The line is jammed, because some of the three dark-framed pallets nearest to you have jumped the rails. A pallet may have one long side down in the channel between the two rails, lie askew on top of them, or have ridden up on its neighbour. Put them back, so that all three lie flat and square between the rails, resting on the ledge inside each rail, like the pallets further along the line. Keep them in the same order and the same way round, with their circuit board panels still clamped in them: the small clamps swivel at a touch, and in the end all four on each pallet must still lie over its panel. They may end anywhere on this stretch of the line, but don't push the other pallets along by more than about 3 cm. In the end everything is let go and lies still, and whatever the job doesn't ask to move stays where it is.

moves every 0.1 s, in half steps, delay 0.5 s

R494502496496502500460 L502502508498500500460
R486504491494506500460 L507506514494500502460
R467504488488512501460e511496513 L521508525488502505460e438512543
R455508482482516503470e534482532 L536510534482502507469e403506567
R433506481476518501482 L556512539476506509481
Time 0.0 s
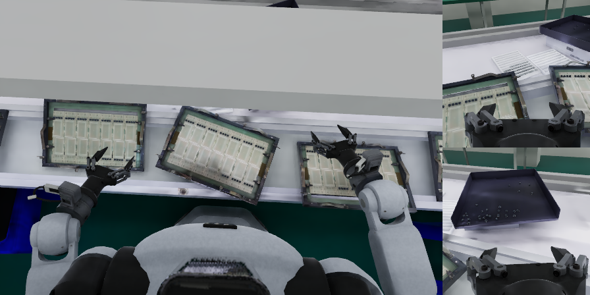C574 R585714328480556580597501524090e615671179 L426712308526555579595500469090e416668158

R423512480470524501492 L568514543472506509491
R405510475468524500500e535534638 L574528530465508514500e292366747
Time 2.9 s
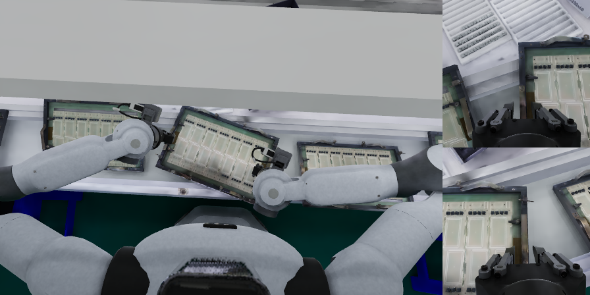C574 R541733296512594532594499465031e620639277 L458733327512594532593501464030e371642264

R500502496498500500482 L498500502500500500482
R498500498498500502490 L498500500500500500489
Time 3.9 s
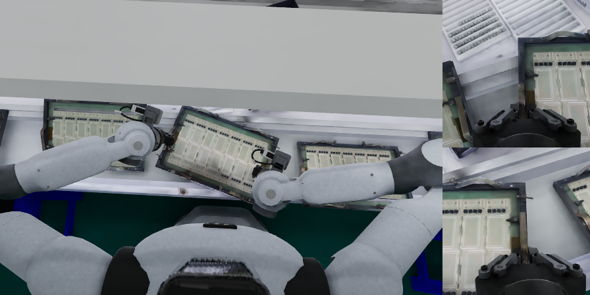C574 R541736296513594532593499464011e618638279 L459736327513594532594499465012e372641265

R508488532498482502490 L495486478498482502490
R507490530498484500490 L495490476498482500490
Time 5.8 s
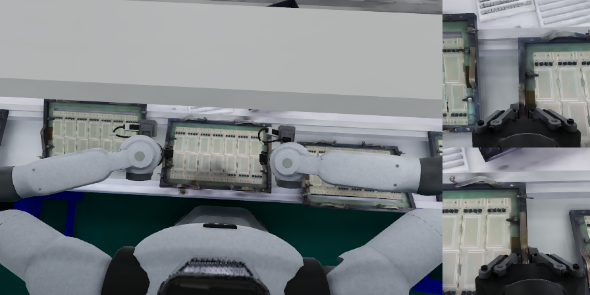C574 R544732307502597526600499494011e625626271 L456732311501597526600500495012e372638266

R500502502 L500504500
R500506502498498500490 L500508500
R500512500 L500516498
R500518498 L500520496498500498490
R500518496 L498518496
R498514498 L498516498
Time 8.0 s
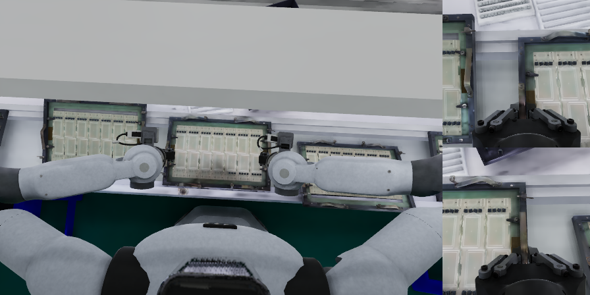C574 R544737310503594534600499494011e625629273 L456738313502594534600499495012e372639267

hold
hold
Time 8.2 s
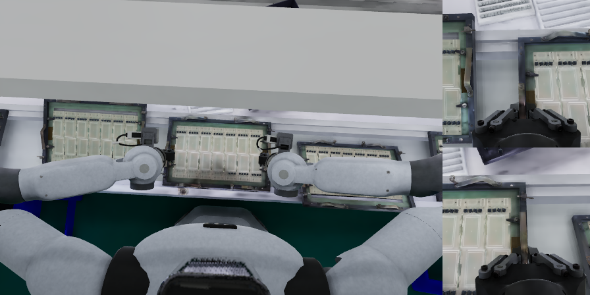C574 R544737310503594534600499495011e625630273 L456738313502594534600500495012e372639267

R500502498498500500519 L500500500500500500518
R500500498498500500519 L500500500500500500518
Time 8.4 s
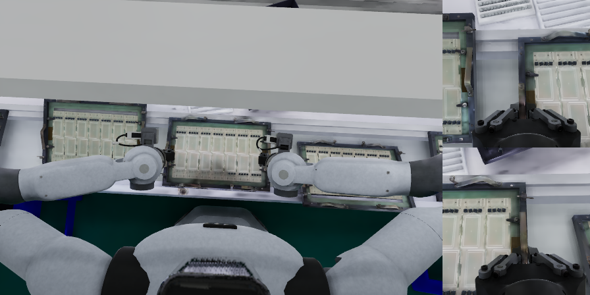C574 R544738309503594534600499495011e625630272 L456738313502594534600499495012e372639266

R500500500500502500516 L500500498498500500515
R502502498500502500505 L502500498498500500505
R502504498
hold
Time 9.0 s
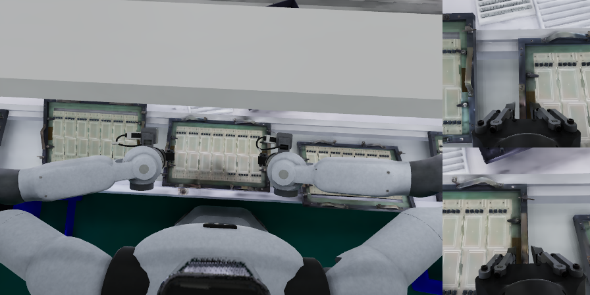C574 R544737309503594534600499495029e625630272 L456738313502594534600499495028e372639266

R502476500 L500476500
R494444504500498502500 L496452502
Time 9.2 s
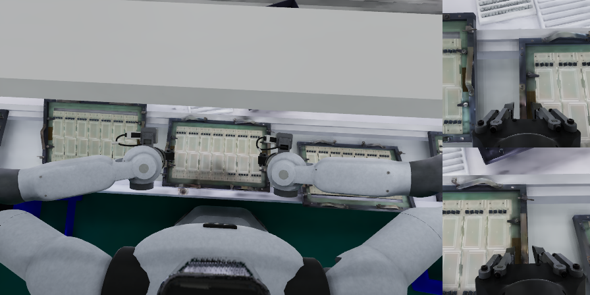C574 R544737309503594534600499495030e625630272 L456738313502594534600500495029e372639266

R488420505 L490434502504500500500
R447412517505496512518 L451440512510500500500
R407416521505494520518e483496523 L413456514512500499500
R383434524505494520512e463514552 L383472516512498499500
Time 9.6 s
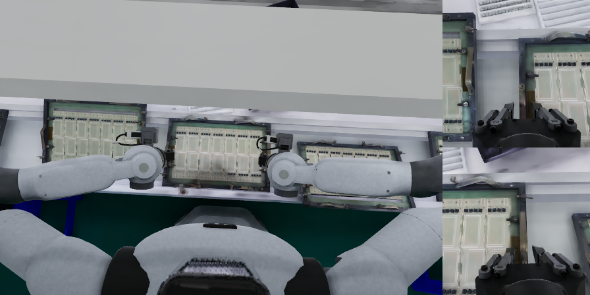C574 R544736309503594533600499494030e625629272 L456736313502594533600500495029e372638266

R373454524503494518500 L377478516512500499500
R369472525501494518500 L365488517512496499500
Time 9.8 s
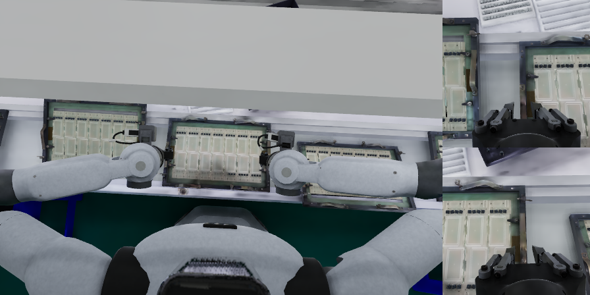C574 R543728308502595532600499495030e626626271 L455730313502594534600500495029e370635262

R371480526503494518500 L363492517512496499500
R371490524503494518500e429558560 L361498515508496502500
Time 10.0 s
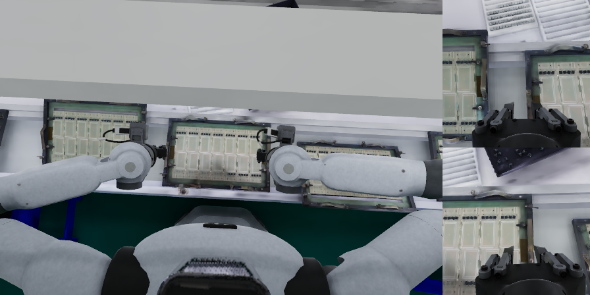C574 R535720310495594533600506496045e624625273 L446725315502592538600500495029e366631252

R371496522501496518500e426572552 L361502515508496502500e512444429
R371504520499496518500 L361504517510496500500e514440451
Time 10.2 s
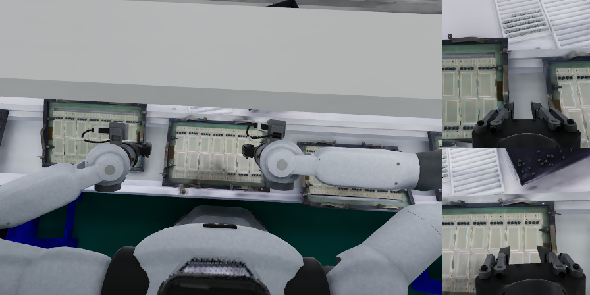C574 R522715312489593534599513498047e619627279 L434722317504590543600499493029e362626236

R371506524501496518500 L357506515508496502500
R373514526501496516500e416566534 L355508517508496502500
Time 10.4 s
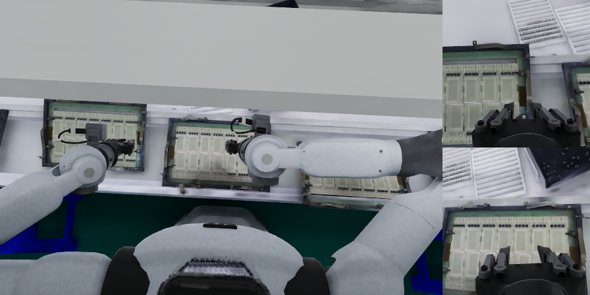C574 R508713315482592534598519501047e612629287 L421721320504588548600499493029e362623222

R373518524501496516500e413574524 L357510517510496501500
R373528520501498516500 L356516513510496501500e502476506
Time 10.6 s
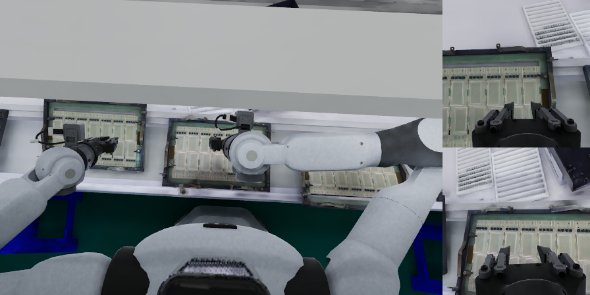C574 R495713317475591534597525503047e604635292 L408721322505586551600498493029e363618214

R373532522501498516500 L358518513508496502500e499480520
R383544520501496514500 L362520513506498504500
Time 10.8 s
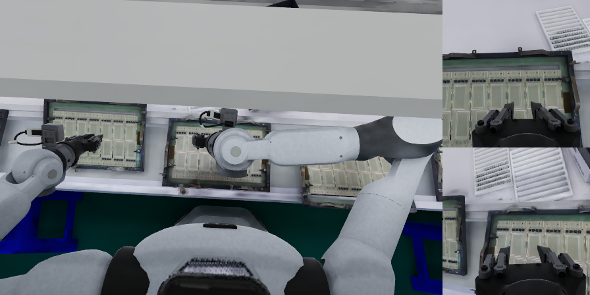C574 R482713319469589534595532505047e596641297 L395721324505584554600499493029e364613210

R393552521501496512500e422570494 L375522516508498502500
R419552516498498508500e437566487 L400524509506498502500
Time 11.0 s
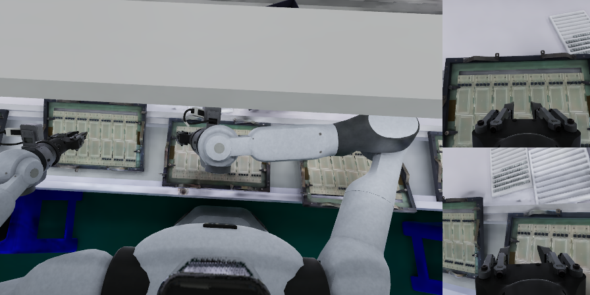C574 R468715321463587534593537507047e587647300 L381721326505582557600499493029e365611208

R434546511498500508500 L422524504
R459530512 L454518502502498500500
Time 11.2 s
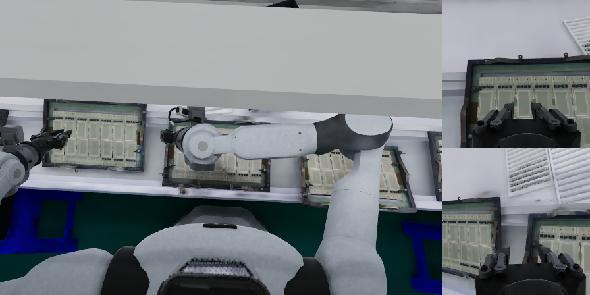C574 R455718323457584534590543508047e578652302 L368723328504580560600499494029e365610210

R476524503 L470512501
R490510502 L488508499
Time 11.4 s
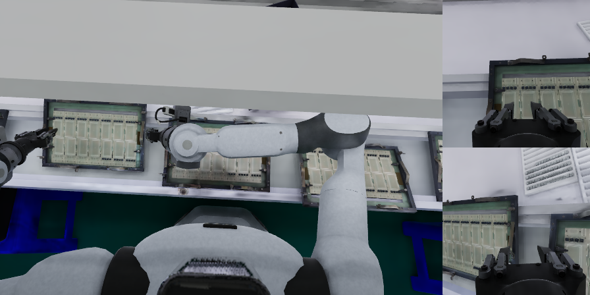C574 R443723326453581534588547511047e571658302 L356725330505577563600499494029e364611212

R496504500e498512494 L498504500
Re500510494
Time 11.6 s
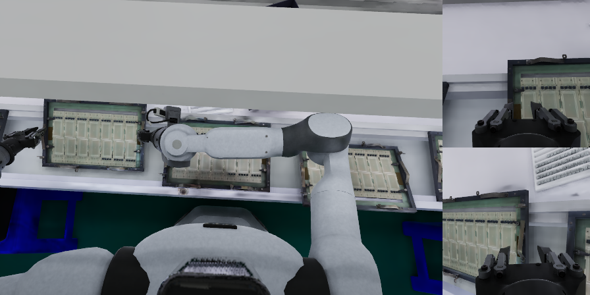C574 R436727327450580533586550510047e565663301 L348727331504577564600500494029e364612214

hold
hold
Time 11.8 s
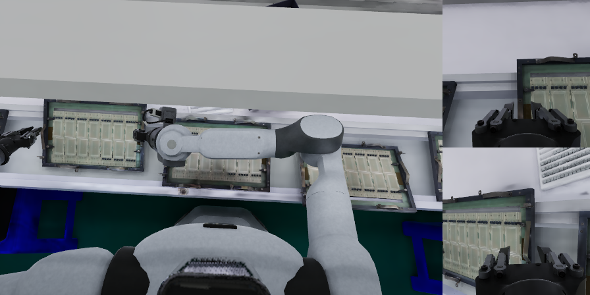C574 R434730328450580533586550510047e563664300 L344728331503576565600500495029e363613216

hold
R498492500 L502506498
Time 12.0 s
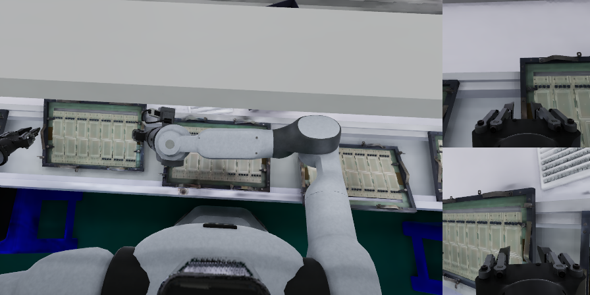C574 R434730328450580533586550511047e562665300 L344728331503576565600500495029e363613216

R500486500 L502510498
R498468498 L502518498
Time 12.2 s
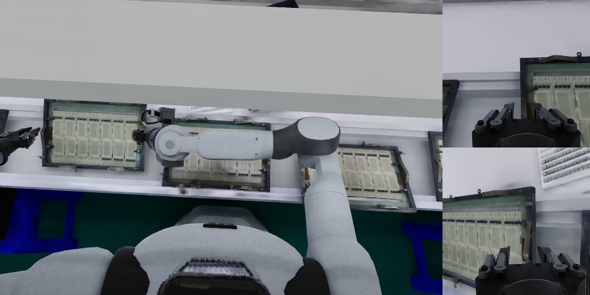C574 R434731327450580533586550510047e562666300 L344728331503576565600500495029e363613216

R498454498 L502522498
R496474500 L500532498
R494500500e500512494 L500538498
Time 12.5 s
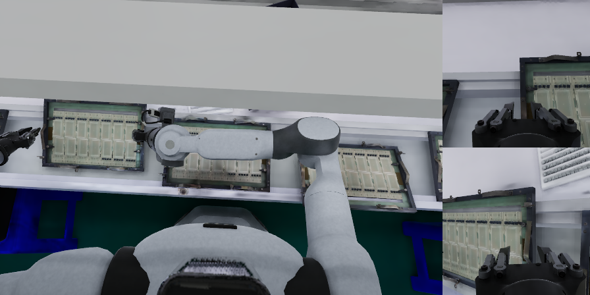C574 R434730328450580533586550510047e562666300 L344728331503576565600500495029e363613216

R496530498e497526488 L498532498
R496544496 L498520498
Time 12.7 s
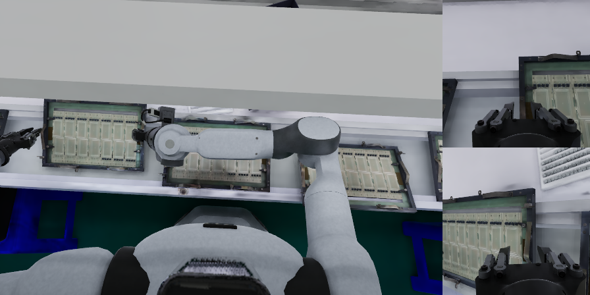C574 R434728327450580533586549510047e562665300 L345730331504576565600500495029e363614217

R496552496 L496512498
R494552496 L498512498
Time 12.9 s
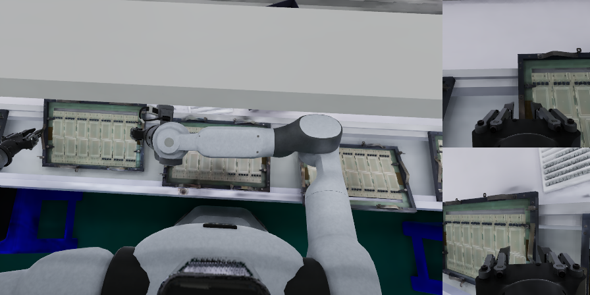C574 R434724328450580533586550510047e562664301 L345733331504576565600500495029e363615219

R492548496 L496512498
R492544496e489532483 L498510500
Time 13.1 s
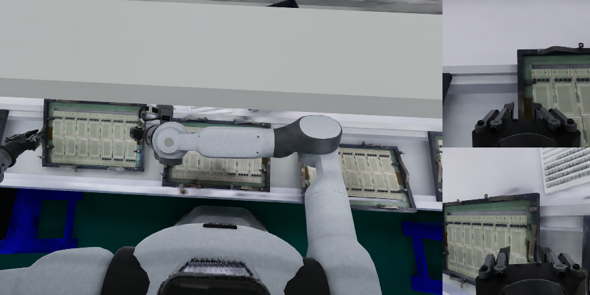C574 R433727328450580534586550510047e562666300 L345736331504576565600499495029e363616220

R490536497e489530483 L498510498
R488528497 L498510500
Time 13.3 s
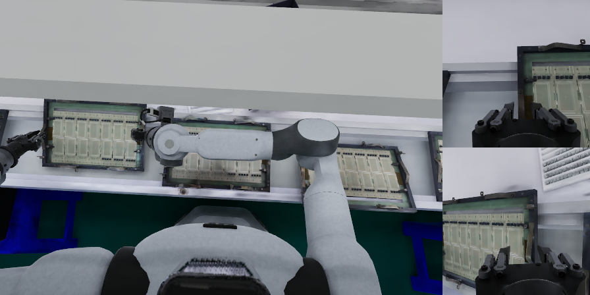C574 R433731328450580534586550510047e562668299 L345737331504576565600500495029e362616221

R490514500 L496510498
R494510498 L498508500
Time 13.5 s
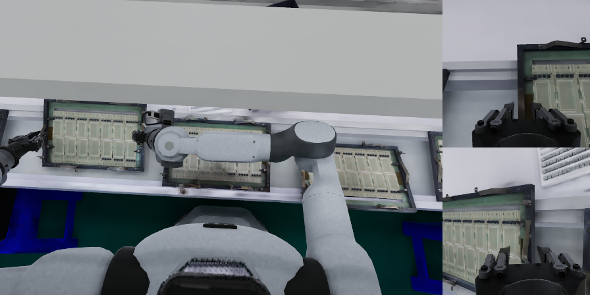C574 R432736328450580534586550510047e561671297 L345739331504576565600500495029e362617222

R496504496500500500460 L498504498500500500471
R496502496500500500460 L498500500500500500471
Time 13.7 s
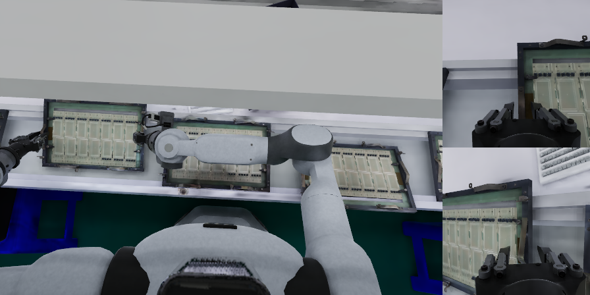C574 R432741328450580533586550510047e560673296 L345739331504576565600500495029e362617222

R498502496500500500465 L498500498500500500482
R496500496500498502476 L500500500500500500490
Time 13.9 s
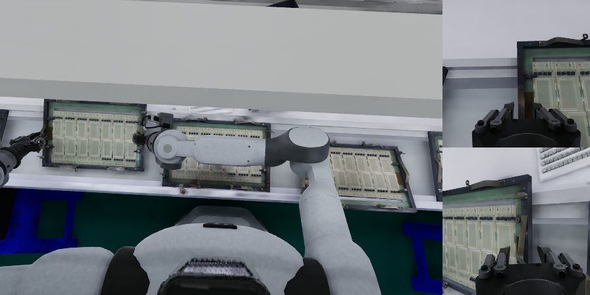C574 R430742328450580534586550510047e559674295 L345740331504576565600500495029e362617223

R496500496500498502476 L500500500500500500490
R496500496500498502476 L500500500500500500490
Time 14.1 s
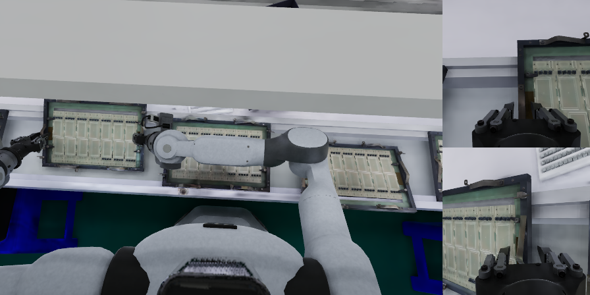C574 R430742328450580534586550510036e558674295 L345741331504576565600500495019e362618223

R496496496498500500490 L500496500498500500490
R496494496496500500490 L500494500496500500490
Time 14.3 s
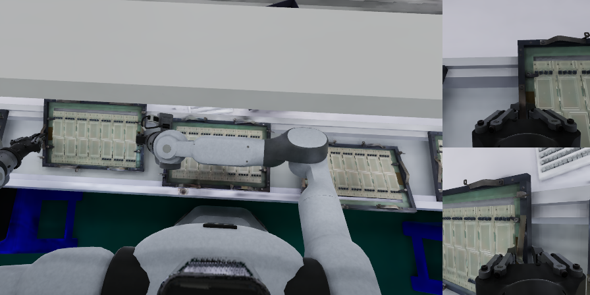C574 R430742328450580534586550510025e558674295 L345741331504576565600500495011e362618223

R496486496490498502490 L500486500492500500490
R496478498488498503490 L498476504490500500490
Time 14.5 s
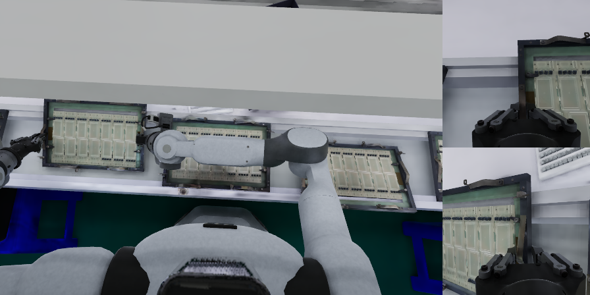C574 R430742328450580534586550510026e558674295 L345741331504576565600500495011e362618223

R496468500486500503490 L498468506488500503490
R494462502486500503490e498498500 L496462508488500503490
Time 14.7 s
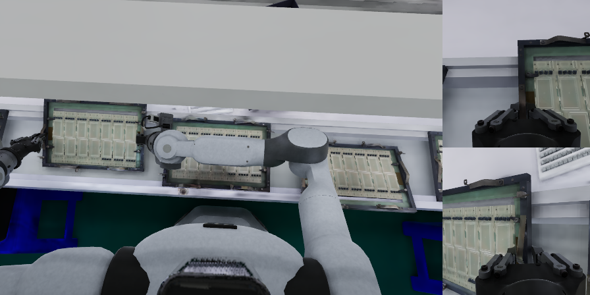C574 R430742328450580533586550510026e558674295 L345741331504577564600500495011e362618223

R490462497486500505490e496502500 L494462504488500503490
R487466487486502505490 L492466494488500503490
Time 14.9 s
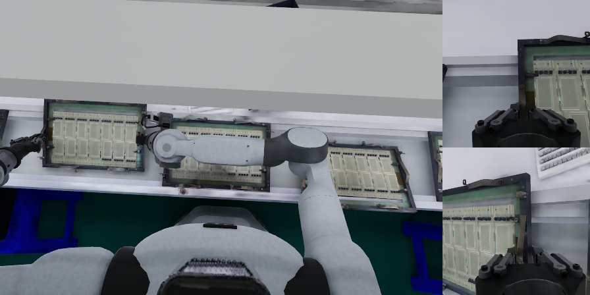C574 R431742327450581530586550508025e559674296 L345741330504579561600499495011e362617223

R487474479490500504490 L491476486494500502490
R487478479 L491480486498500502490
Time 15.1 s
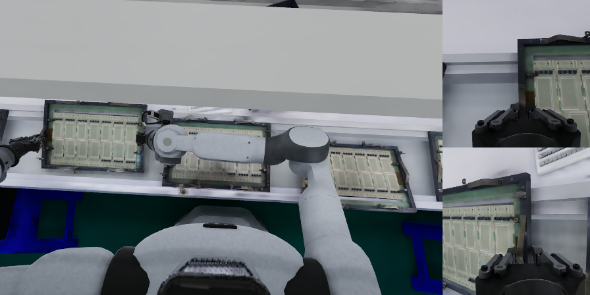C574 R431741326451583525587550505025e559674296 L346740329504583556600499495011e362617222

R489484481 L491488488
R489486487 L494490494
